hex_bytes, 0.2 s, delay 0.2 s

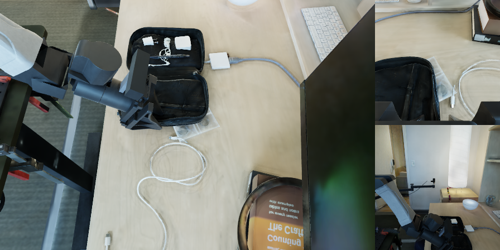R -68 506 275, 83 56 -4, -5 0 -100, 37. Camera 542, 1 89 46, 100 -1 0

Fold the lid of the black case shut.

7FA7FF7FF8008008008BE
